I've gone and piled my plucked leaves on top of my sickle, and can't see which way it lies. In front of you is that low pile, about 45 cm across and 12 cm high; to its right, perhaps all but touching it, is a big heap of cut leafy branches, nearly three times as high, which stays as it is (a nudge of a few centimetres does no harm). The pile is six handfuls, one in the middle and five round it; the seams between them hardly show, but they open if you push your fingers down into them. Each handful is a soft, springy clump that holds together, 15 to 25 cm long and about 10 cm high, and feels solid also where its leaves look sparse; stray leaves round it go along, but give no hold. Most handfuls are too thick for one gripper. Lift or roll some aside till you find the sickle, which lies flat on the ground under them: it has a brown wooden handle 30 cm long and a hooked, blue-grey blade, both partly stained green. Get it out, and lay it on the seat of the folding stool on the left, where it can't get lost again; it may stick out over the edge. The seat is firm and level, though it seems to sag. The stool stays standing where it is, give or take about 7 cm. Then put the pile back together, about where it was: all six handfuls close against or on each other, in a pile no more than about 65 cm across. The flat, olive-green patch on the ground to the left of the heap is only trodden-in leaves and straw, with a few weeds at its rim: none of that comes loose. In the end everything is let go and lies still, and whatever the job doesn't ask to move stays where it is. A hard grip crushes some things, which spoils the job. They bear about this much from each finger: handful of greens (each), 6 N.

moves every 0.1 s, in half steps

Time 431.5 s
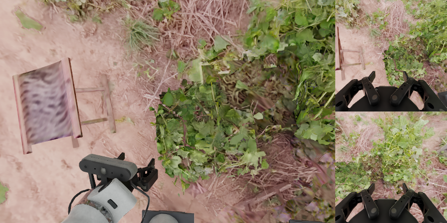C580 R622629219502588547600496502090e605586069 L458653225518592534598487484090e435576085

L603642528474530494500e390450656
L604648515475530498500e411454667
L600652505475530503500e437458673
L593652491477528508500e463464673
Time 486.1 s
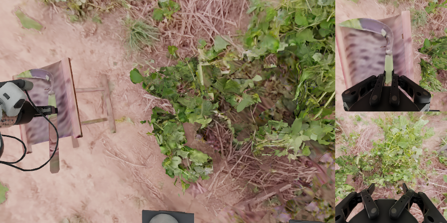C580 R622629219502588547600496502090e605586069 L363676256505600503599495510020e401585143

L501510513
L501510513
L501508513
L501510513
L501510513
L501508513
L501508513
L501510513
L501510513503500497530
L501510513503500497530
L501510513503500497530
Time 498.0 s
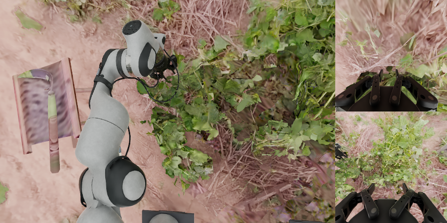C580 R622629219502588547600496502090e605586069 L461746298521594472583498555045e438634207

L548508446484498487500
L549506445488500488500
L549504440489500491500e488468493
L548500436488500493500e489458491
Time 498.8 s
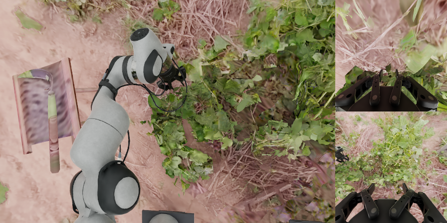C580 R622629219502588547600496502090e605586069 L472744284526589462585498553045e436626206

L550502432491498496500
L542496457498502499500
L531488483506506502500
L515472521518514508500
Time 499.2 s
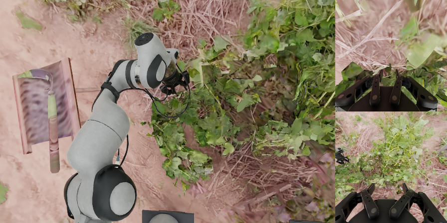C580 R622629219502588547600496502090e605586069 L476743279526588461586497551045e435621204

L501458555530520512500
L494448578538526518500e531444493
L494442586544530520500e538440492
L526438578543536522500
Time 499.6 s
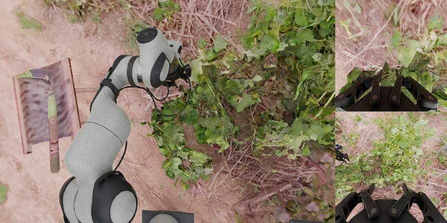C580 R622629219502588547600496502090e605586069 L476735289519595474591493541045e438615203

L555436566540540523500
L584436554536542522500
L601436548537542520500
L600444541534538516500
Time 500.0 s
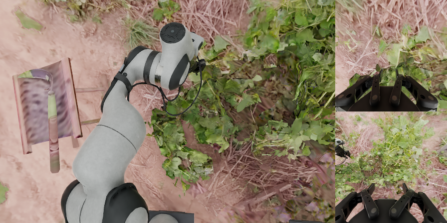C580 R622629219502588547600496502090e605586069 L489725296507599488597496522045e446607202

L593452536532534516500e563460489
L580460531530530512500e557468489
L577472528523528512500
L579478524518526510500
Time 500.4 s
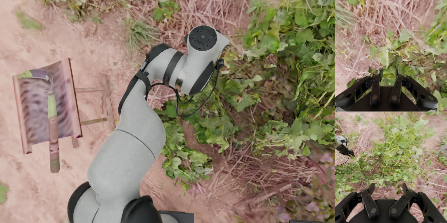C580 R622629219502588547600496502090e605586069 L503718298502600498600498508045e455602201

L582484526514524508500
L587490525511522505500
L585496529509520504500
L578500530509518504500
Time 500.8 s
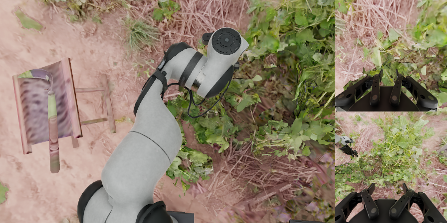C580 R622629219502588547600496502090e605586069 L515716297502600500600498498045e460601200

L567504532507516503500e548536515
L547510533505510504500e539536516
L541512532505508504500
L540512529504508502500
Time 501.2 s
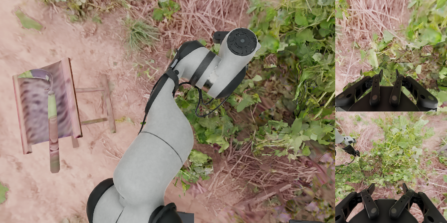C580 R622629219502588547600496502090e605586069 L521715297500600502600500493045e465602201

L541512528503508499500
L539512527503506499500
L537512526503506499500
L539512527503506499500
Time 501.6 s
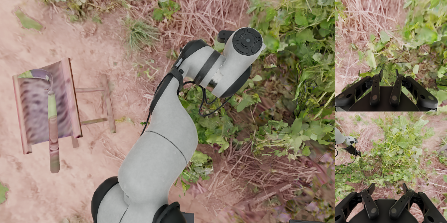C580 R622629219502588547600496502090e605586069 L524715298500600502600500490045e466603201

L539512525502506501500
L538512524
L533512525
L526512526
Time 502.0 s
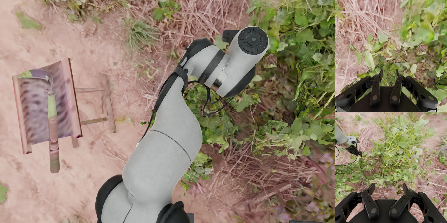C580 R622629219502588547600496502090e605586069 L527715297500600502599500489045e468604202

L520512526
L515512526
L515512526
L516512524
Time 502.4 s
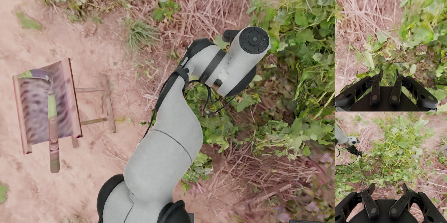C580 R622629219502588547600496502090e605586069 L528716298500600501599500488045e469605202

L513508525
L509502525
L503494523
L499490517
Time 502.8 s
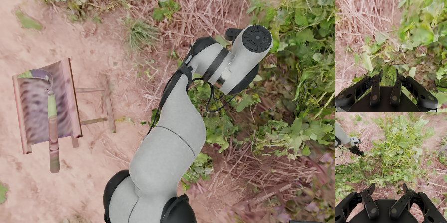C580 R622629219502588547600496502090e605586069 L529718300500600502599500487045e470609203

L497488507
L497492501
L500496496
L500498494
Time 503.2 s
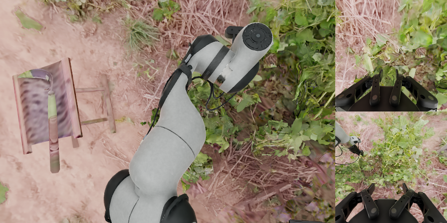C580 R622629219502588547600496502090e605586069 L529717301500600503599501488045e470609203

L499498493
L498500495
L496500494
L496500494
L496500494
L496500494
L497498497
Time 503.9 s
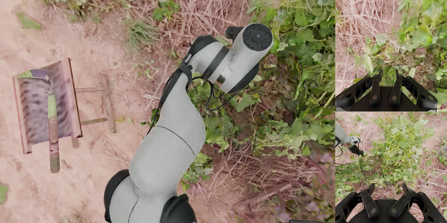C580 R622629219502588547600496502090e605586069 L529717301500600503599501487045e470609203

L497498497
L499496497
L499496497
L500496500
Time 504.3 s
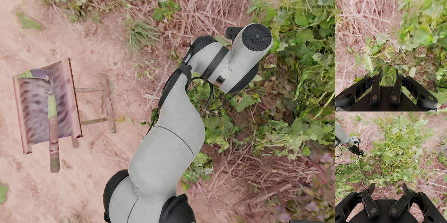C580 R622629219502588547600496502090e605586069 L529717301500600502599500487045e470609203

hold
hold
hold
hold
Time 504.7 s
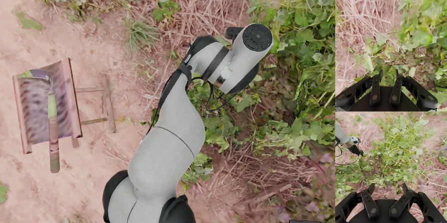C580 R622629219502588547600496502090e605586069 L529717300500600503599501488045e470609203

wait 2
L507528505
L514554508
L521582511
L530604517
L533602520
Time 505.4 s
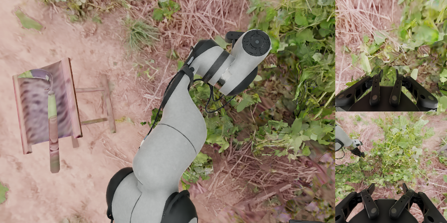C580 R622629219502588547600496502090e605586069 L530725299499600502599501487045e471613204

L536602528
L536600534
L533590535
L532592533e553598507
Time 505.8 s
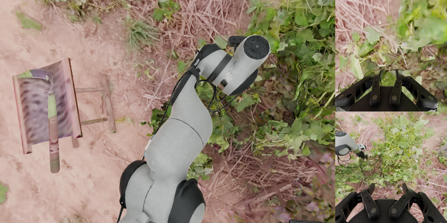C580 R622629219502588547600496502090e605586069 L534738300500600502599501488045e475623207

L533596531504500500500e553602503
L527576507496500498500
L527556483488498497500
L518530462482498497500
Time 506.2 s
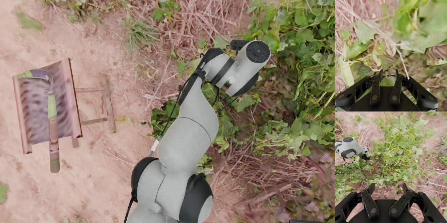C580 R622629219502588547600496502090e605586069 L536748300498600501599502488045e479631207

L508512449477496499500
L506500438475496498500
L506496429472496499500
L504492422472498499500
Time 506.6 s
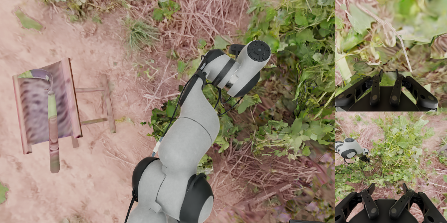C580 R622629219502588547600496502090e605586069 L536750293497600492599502489045e479630207

L500490416470498499500
L498490410470496499500
L497490408470496499500e498464495
L495490407470496499500e498464495
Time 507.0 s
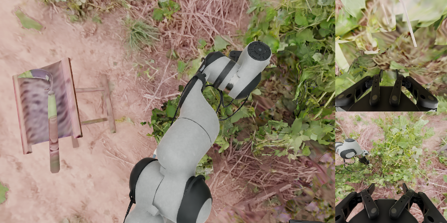C580 R622629219502588547600496502090e605586069 L536749283497598481600502491045e478628207

L493490406470496500500
L492488414471498501500
L493486423474498500500
L495464459485494500500
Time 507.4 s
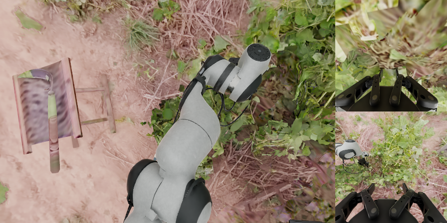C580 R622629219502588547600496502090e605586069 L535748274496596472600502493045e478624206

L498444488492492499500
L502418510500488500500
L506398522502484501500
L513378510508480501500
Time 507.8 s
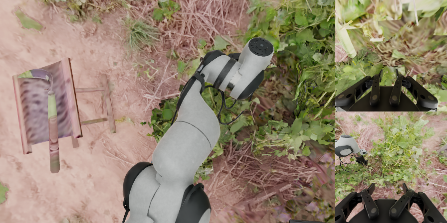C580 R622629219502588547600496502090e605586069 L534737278496597474600504499045e477618205

L517366496513478501500e502384458
L522362468515476500500e500356437
L523362449520474500500
L525390428519474501500
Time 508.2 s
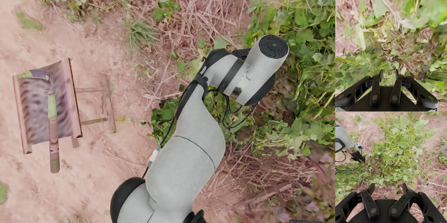C580 R622629219502588547600496502090e605586069 L538717277498599484599504511045e477602198

L530416413514472502500
L530442411510474502500
L538464409507474499500
L545474413507474499500
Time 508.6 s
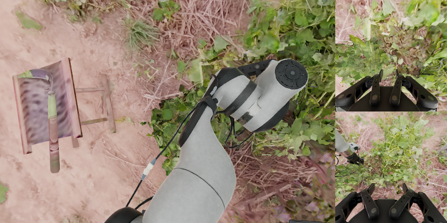C580 R622629219502588547600496502090e605586069 L543708265497600491597505525045e477587188

L550478410508472497500
L541482433503480497500
L541476433503480497500e526458444
L544472431506478496500e527458440
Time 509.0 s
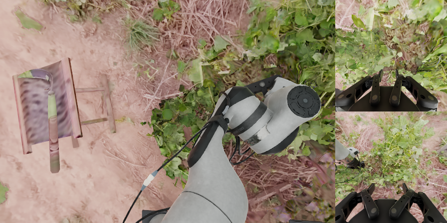C580 R622629219502588547600496502090e605586069 L549706253497600494593505537045e479580180

L550470426508476497500
L542472440506482496500
L544470436506482496500
L542470440506480496500
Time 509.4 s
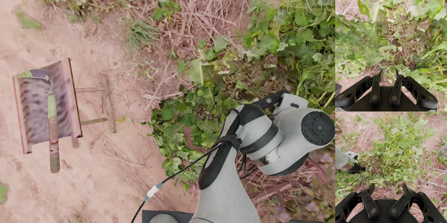C580 R622629219502588547600496502090e605586069 L553704244497600498589504545045e482576174

L543472442506480496500
L543474444505482498500
L536478461503488497500
L530480469503490497500
